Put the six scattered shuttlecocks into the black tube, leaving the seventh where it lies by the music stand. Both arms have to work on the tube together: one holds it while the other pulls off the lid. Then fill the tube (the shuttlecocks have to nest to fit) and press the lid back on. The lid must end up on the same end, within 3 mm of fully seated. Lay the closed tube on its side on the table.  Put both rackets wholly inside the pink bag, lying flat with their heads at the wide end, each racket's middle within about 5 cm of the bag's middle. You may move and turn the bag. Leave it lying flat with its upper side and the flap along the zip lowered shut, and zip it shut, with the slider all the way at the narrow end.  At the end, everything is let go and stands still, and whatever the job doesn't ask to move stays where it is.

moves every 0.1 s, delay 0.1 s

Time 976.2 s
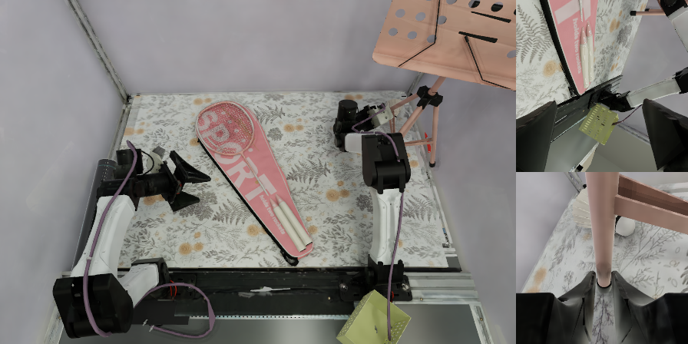C559 R602726441585519549537543418016 L456697358571553546544415529086

R498499498
R501498499
R503498499
R503498499
R503498499
R503498499
R503499499
R503499499
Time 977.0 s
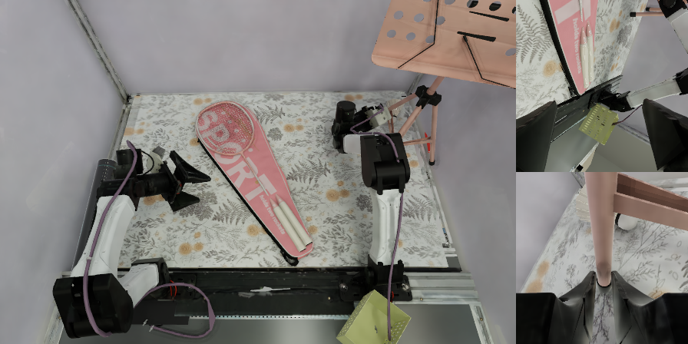C559 R600726440584519551539543419015 L456697358571553546544415529086

R504499499
R504498499
R503499499
R503499499
R503499499500501499521
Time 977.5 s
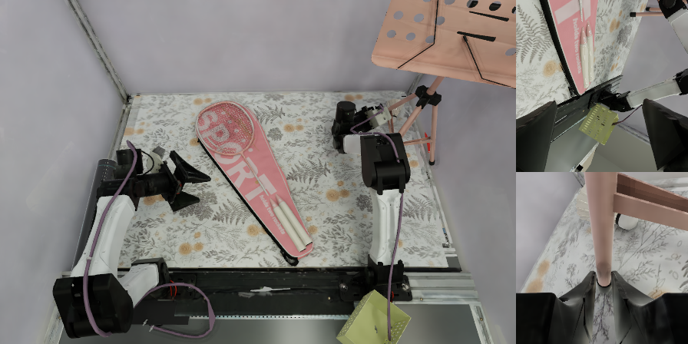C559 R600726440584519551539543419015 L456697358571553546544415529086

R503499499500501499521
R504499499500502499519
R510498496499504499500
R514498495499506499500
R512498495500505499500
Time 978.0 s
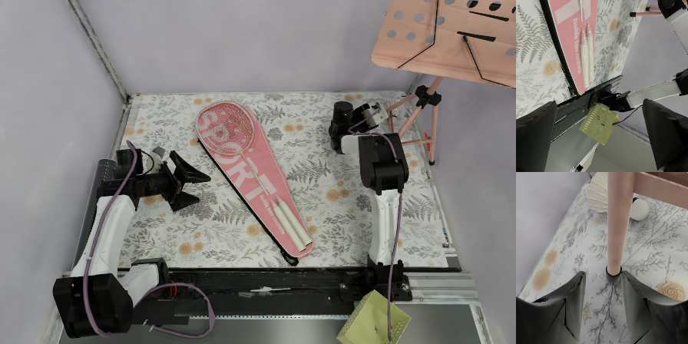C559 R597727442581520555543544421035 L456697358571553546544415529086

R512498495500505499500
R511498496500505499500
R508498497500504499500
R494496493
R481493489
R475489496497503497488
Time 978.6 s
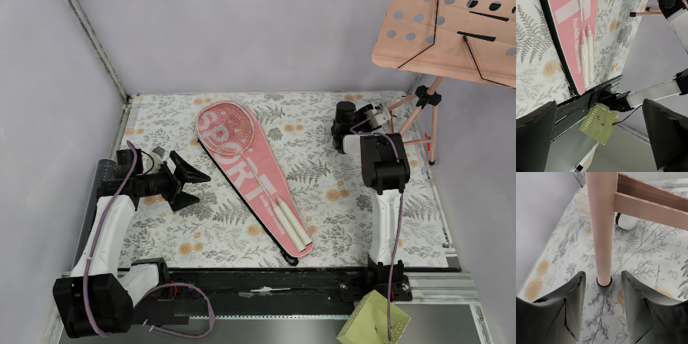C559 R600726440584519550539543419035 L456697358571553546544415529086

R472486503494505495488
R482488520491507493477
R496492532489510491485
R513512532485510491485
R523532525479509491495
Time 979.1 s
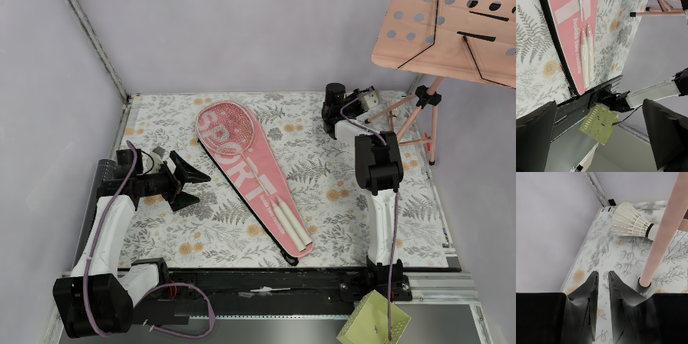C559 R593709449589512544534544417007 L456697358571553546544415529086

R532541516479506493492
R536536514483503495500
R536530512487501497500
R534526515490499498500
R520527514492497499500
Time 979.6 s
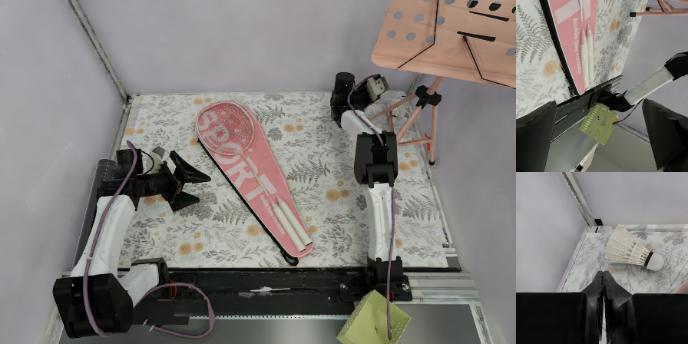C559 R606712454593512534528532410000 L456697358571553546544415529086

R515530515492495500500
R512532515493494500500
R513531517494494500500
R509530514494494500500
R509529513494495500500
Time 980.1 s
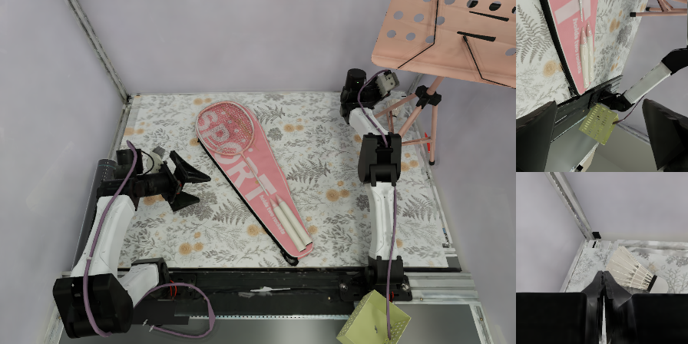C559 R616712457594511533528529409000 L456697358571553546544415529086

R507528512495495501500
R505527514496495501500
R505529512495495501500
R505531511494495501500
R505532510494495501500
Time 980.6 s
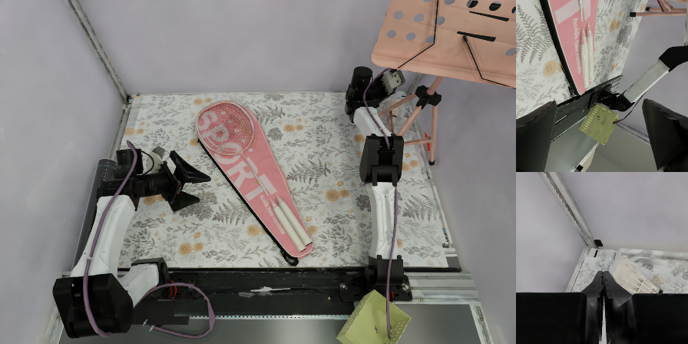C559 R620711459594511533528530409000 L456697358571553546544415529086

R504532511494495501500
R502531510494495501500
R500531509494495501500
R497531507494495501500
R496530507495495501500
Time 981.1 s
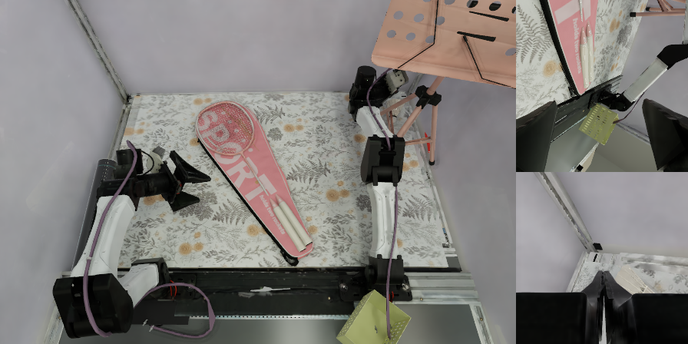C559 R622712460594512533528530409000 L456697358571553546544415529086

R496530507495495501500
R496530507495496501500
R497528506495496500500
R498520504496497500500
R498508502
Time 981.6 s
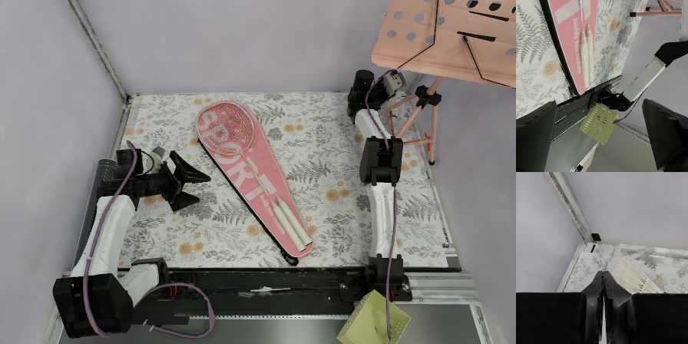C559 R621719461593514535531526409000 L456697358571553546544415529086

R499497501
R500494500
R500494500
R500495499
R500495499
R500495499
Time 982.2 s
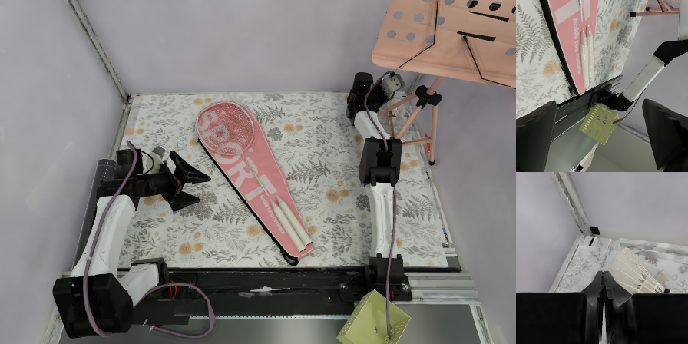C559 R621721462592514537533524409000 L456697358571553546544415529086

R500495499
R500494499
R500494500
R500493500
R500493500
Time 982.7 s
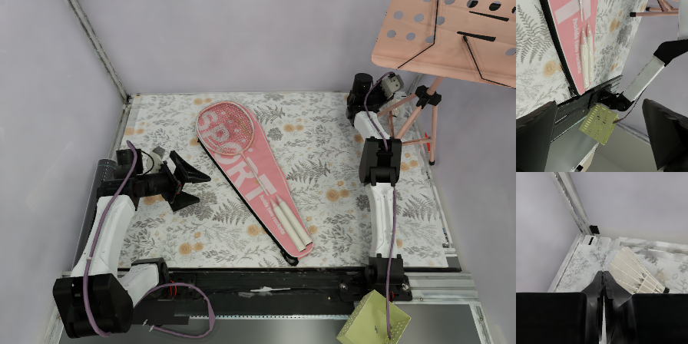C559 R621722462592514537533524409000 L456697358571553546544415529086

R500493500
R504490501
R508487503
R514488503
R520489503
R522499501
R520506501
R515508503
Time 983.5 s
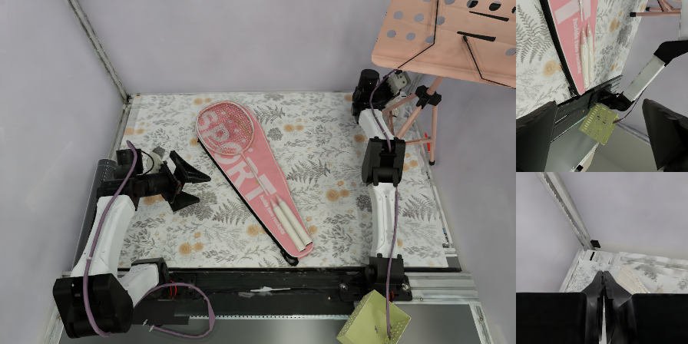C559 R626717462593513535531526409000 L456697358571553546544415529086

R508508504
R506509505
R506514504498498501500
R509515504
R511516503
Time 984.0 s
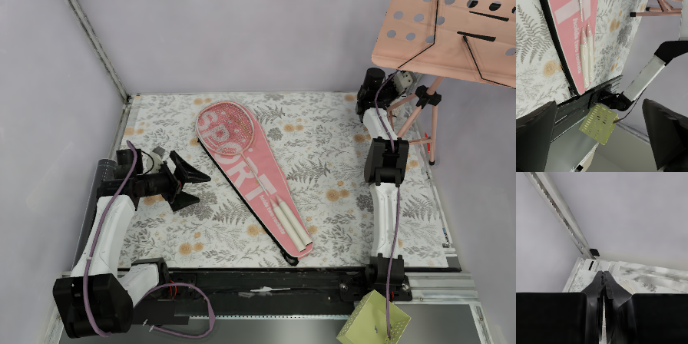C559 R630715462593512536531528409000 L456697358571553546544415529086

R510519502497499501500
R506523502496499501500
R502525503495498501500
R500525503495498501500
R500526503495498501500
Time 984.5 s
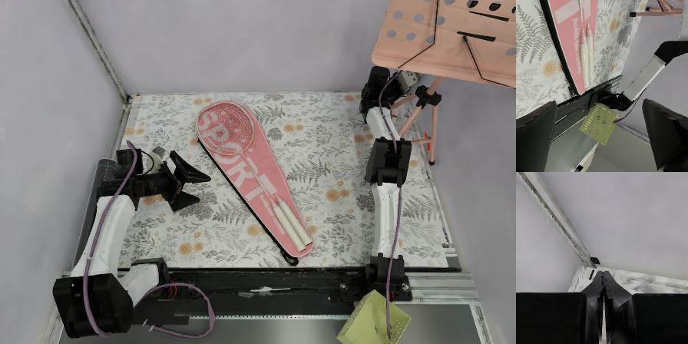C559 R632713462593512535531529409000 L456697358571553546544415529086

R500526503495498500500
R500525502495499500500
R500519501496499500500
R501508500
R501497500
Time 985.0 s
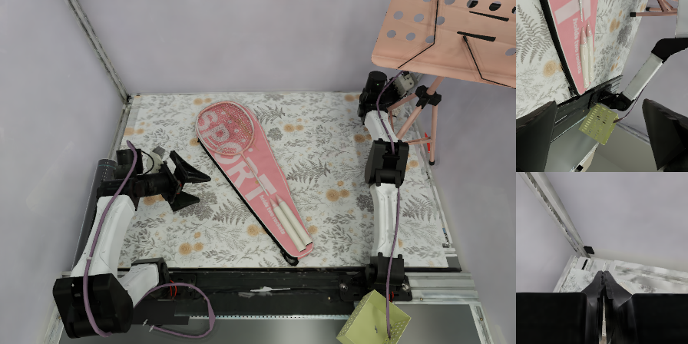C559 R632721462592514536532525409000 L456697358571553546544415529086

R501492500
R501492500
R501492500
R501492500
R501492500
R501493500
R500493500
R500493500
R500494500
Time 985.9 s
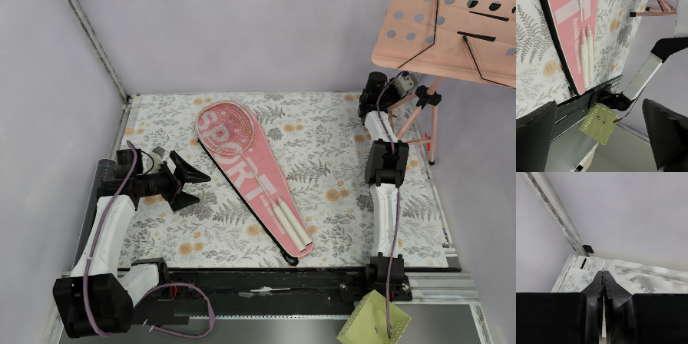C559 R632721463592514536532524409000 L456697358571553546544415529086

R500495500
R500498500
R500501500
R500504499
R500507499
R500511499
R500511499
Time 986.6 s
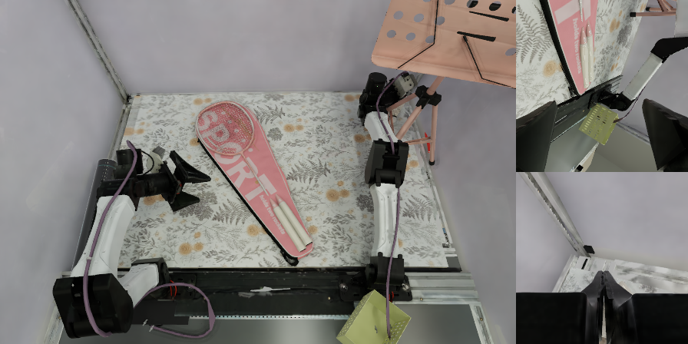C559 R632721463592513537532526409000 L456697358571553546544415529086

R500509499
R500511499
R500511499
R500511499
R499511499
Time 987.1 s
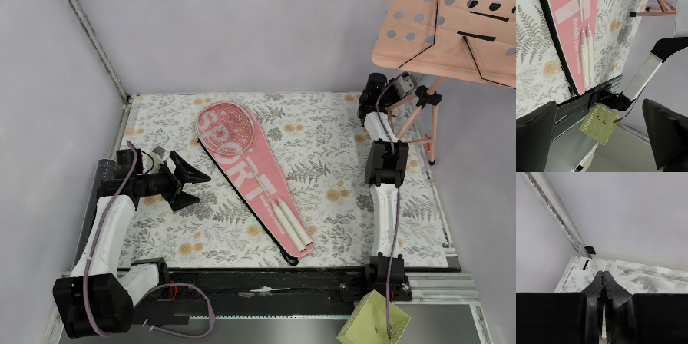C559 R632721463592513537532527409000 L456697358571553546544415529086

R500511499
R500510499
R500510499
R499510499
R499510499
R500510499
R500510499
R500510499
R500509499
R500508499
R500505499
R500502499
hold
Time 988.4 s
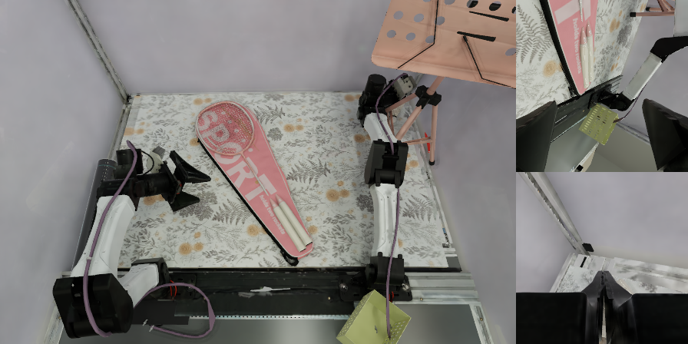C559 R632723463592513537532526409000 L456697358571553546544415529086

R499502499
R500502499
hold
hold
hold
hold
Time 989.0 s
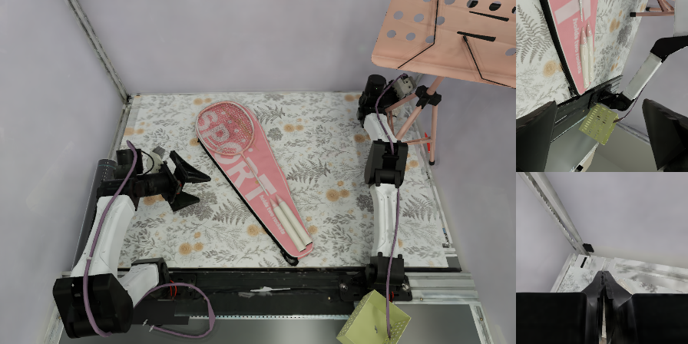C559 R632723463592513537532527409000 L456697358571553546544415529086

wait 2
R496502500
R492503500
R488503500
R485503500
R484503499
R479503500498499501500
R475503501499497501500
R473502502498497501500
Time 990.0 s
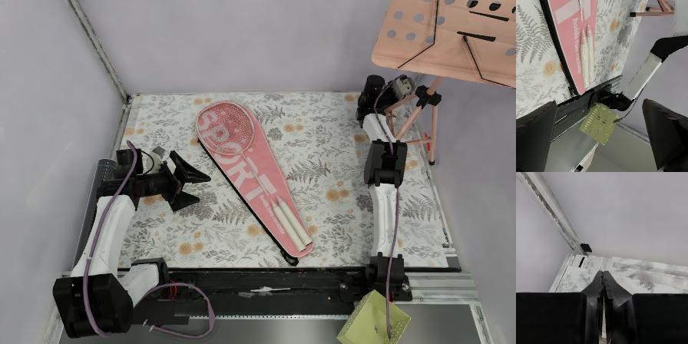C559 R631723462593512535530527409000 L456697358571553546544415529086

R475502503499496501500
R477502504499496501500
R478502503499496501500
R478502504498496501500
R477502504498496501500
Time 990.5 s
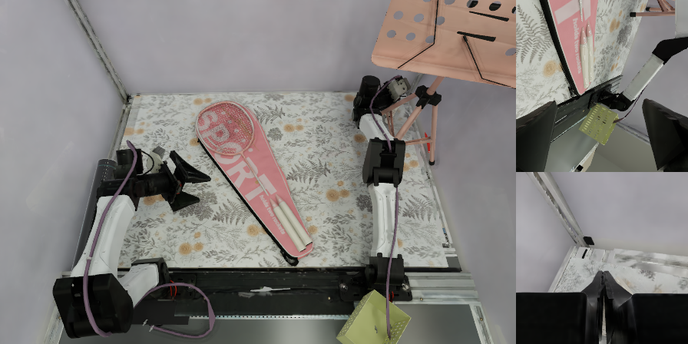C559 R628723461593512535531527409000 L456697358571553546544415529086

R475502504498496501500
R475502504498496501500
R478502503498496501500
R483503502498497500500
R487503502498497500500
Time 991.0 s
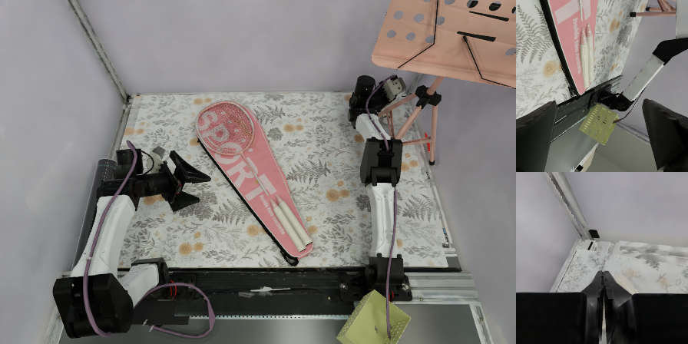C559 R624723462592512537532527409000 L456697358571553546544415529086

R488503502498497500500
R488503502498497501500
R488503502497497501500
R489502503497497501500
R490503502498497500500
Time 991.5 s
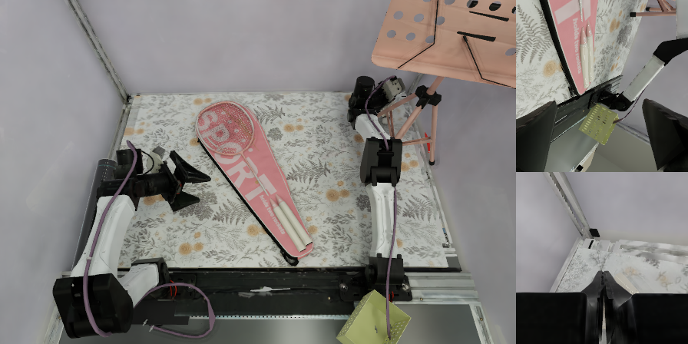C559 R622723462592512537533527410000 L456697358571553546544415529086

R493503502
R496503502
R499503502
R500502501
R501502501
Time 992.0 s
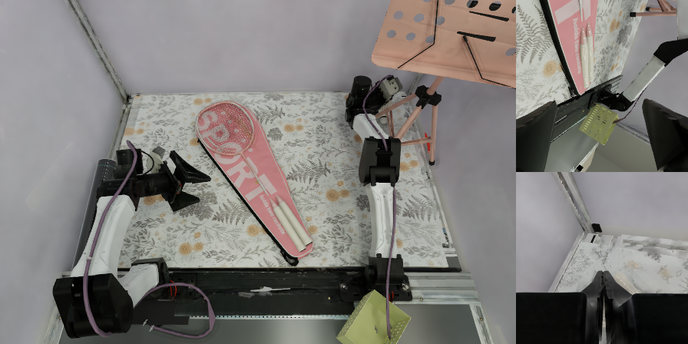C559 R620723462592513538534527410000 L456697358571553546544415529086

R501502501
R501502501
R501502501
R501502501
R501502501
R500502501
R500502501
R500502498499502501500
R498502496499505501500
R497501494500508500500
R496501492500510500500
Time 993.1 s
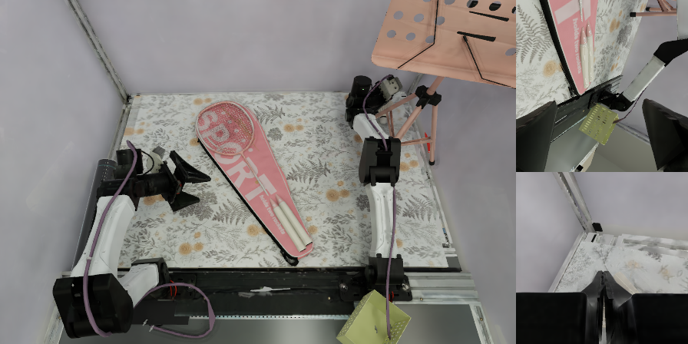C559 R620723462591514538534525409000 L456697358571553546544415529086

R497503492501509500500
R499503492501508500500
R502497493501507500500
R503491494501507499500
R503486494502507499500
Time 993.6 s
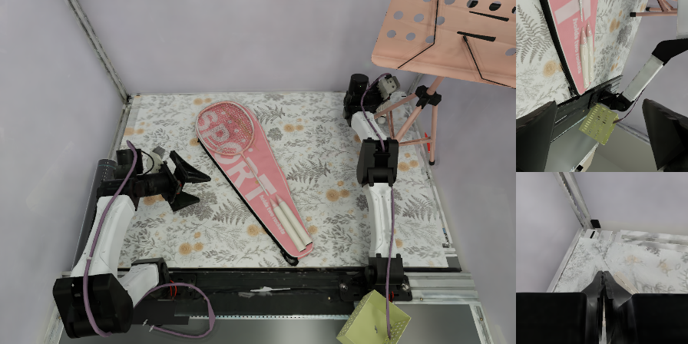C559 R619723462592515536532524408000 L456697358571553546544415529086

R503482495503507499500
R504482495504507499500
R505482495505507499500
R505482495507507499500
R506482496508507498500
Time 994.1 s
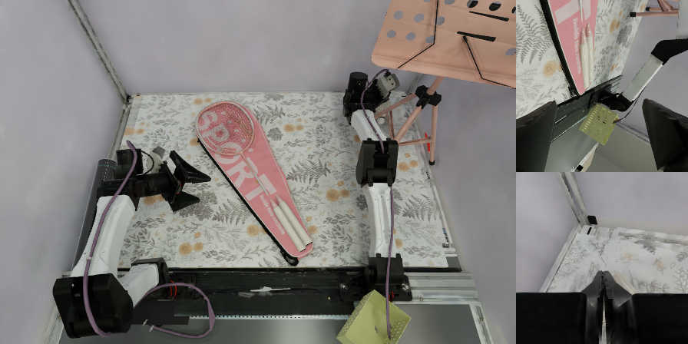C559 R618723461592517535532519407000 L456697358571553546544415529086

R506482496508507498500
R506482496508507498500
R506482496508507499500
R505482497508506499500
R504483499507505499500
R503486500506503499500
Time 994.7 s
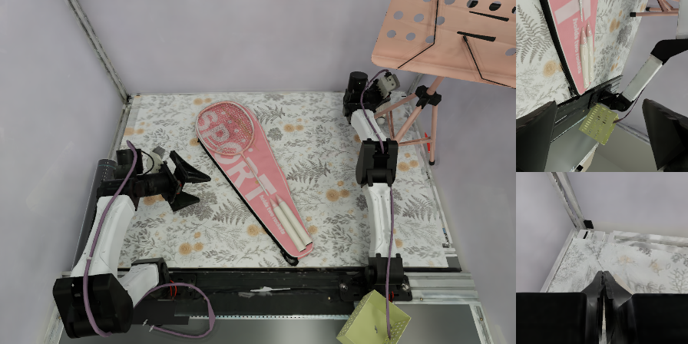C559 R619721460594515531528521406000 L456697358571553546544415529086

R502490501505501500500
R501496501
hold
hold
hold
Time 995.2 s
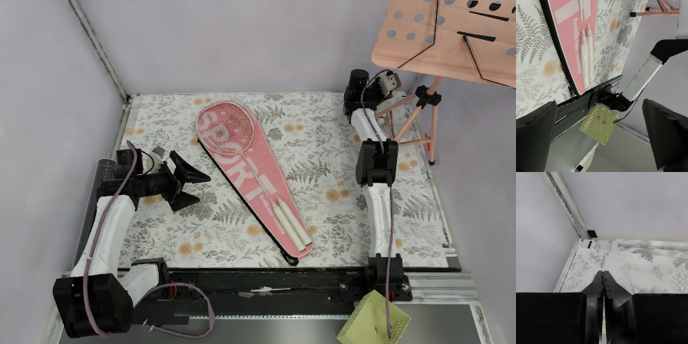C559 R619718460594513530526526407000 L456697358571553546544415529086

R491496498499498500500
R482490497499496500500
R473481495500494500514
R466465496503493500505
R460463493503492500506
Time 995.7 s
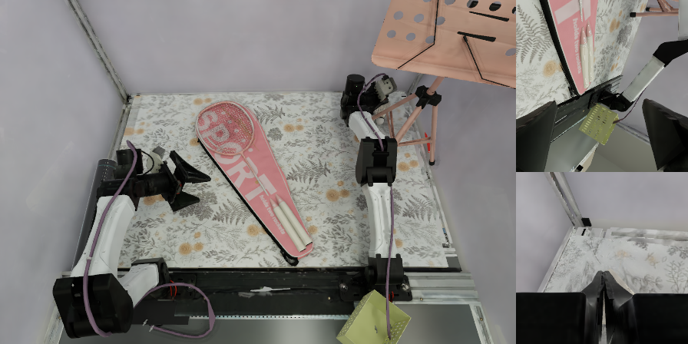C559 R615723458594515532528522407005 L456697358571553546544415529086

R458460492505492500500
R458462488505492501511
R458462486506493501510
R466465488506494501507
R467469485504494502514
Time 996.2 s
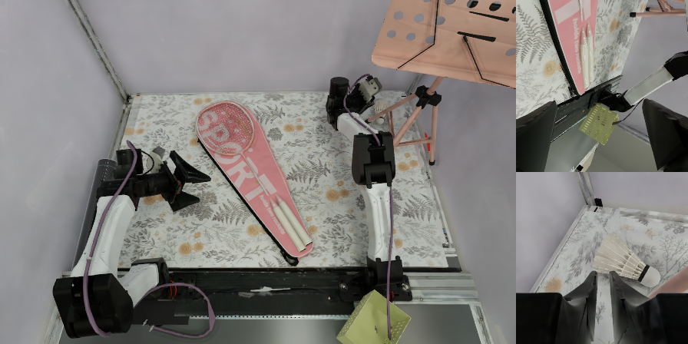C559 R599718453590515541538520410012 L456697358571553546544415529086

R467472481501493503514
R470475480499493503510
R466475477495490504517
R464478475492488505516
R471484478491489505512
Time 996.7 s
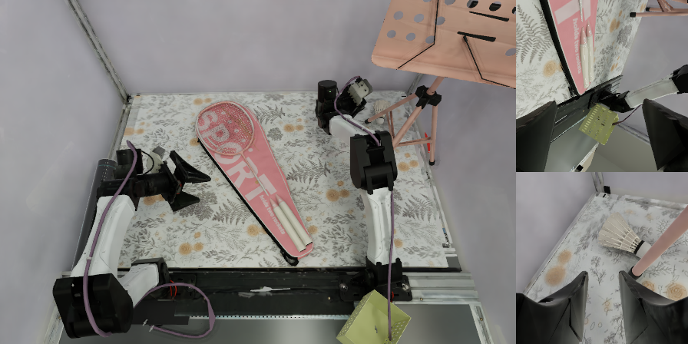C559 R585712445585519549546518413041 L456697358571553546544415529086

R471488476487488506516
R471492474484486506515
R479497478486489505511
R478496476486489505516
R478495478487489505515
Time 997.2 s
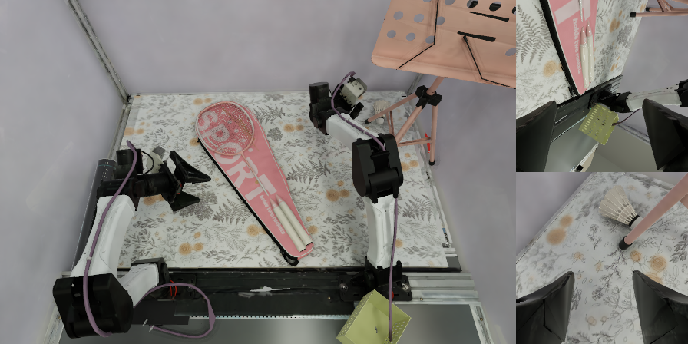C559 R577710439577530556556510418059 L456697358571553546544415529086

R479497477486489505511
R483494481490492504500
R485493484491493504514
R488494485492494504515
R488493485492494503511
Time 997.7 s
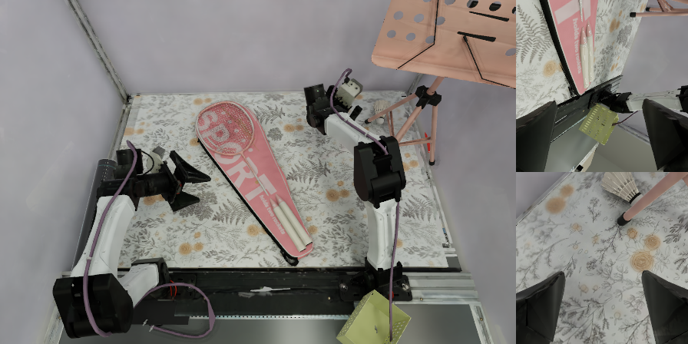C559 R570712433570541558563501423085 L456697358571553546544415529086

R488490487494494503500
R489487488495494503500
R489487489496495503500
R490488489496495503500
R491490489496495503500
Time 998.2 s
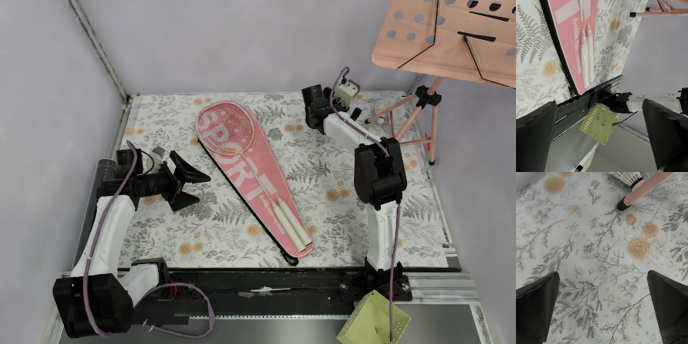C559 R567712431567546559567498426086 L456697358571553546544415529086

R493490491497496503500
R495489493498497502500
R497490494
R497490495
R497490496
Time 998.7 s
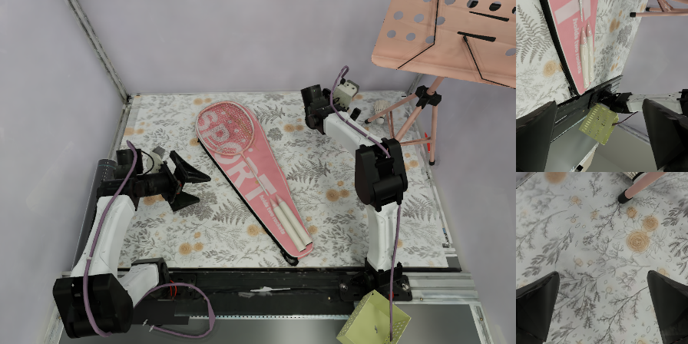C559 R566712429565549559569496427086 L456697358571553546544415529086

R497489496
R497490497
R498491498
R499495499
hold
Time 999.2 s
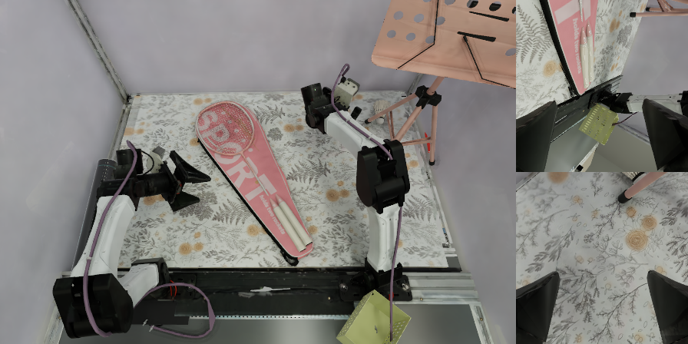C559 R565709428563549560570497428086 L456697358571553546544415529086

hold
R500502501
R501502501
hold
hold
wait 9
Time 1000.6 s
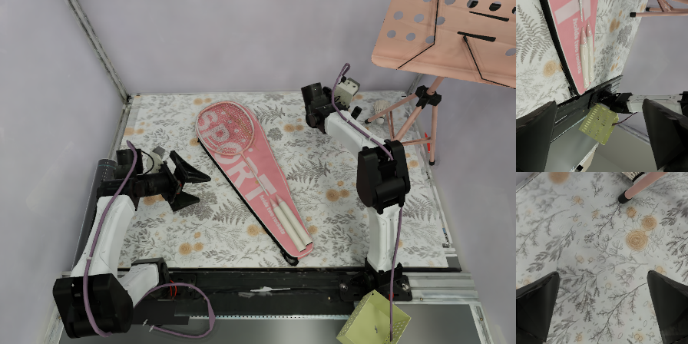C559 R565709428563549560570497428086 L456697358571553546544415529086

hold
hold
hold
R500502500
hold
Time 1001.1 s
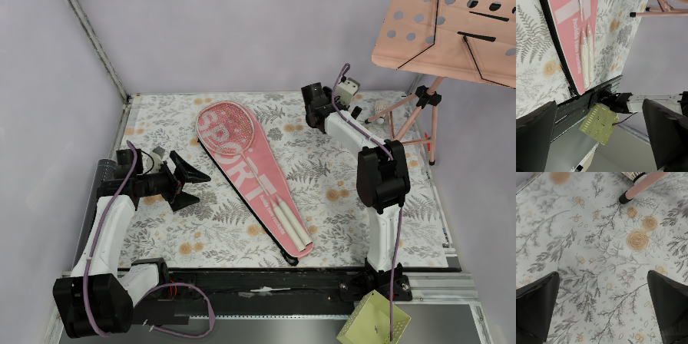C559 R565708428563549560570498428086 L456697358571553546544415529086

done
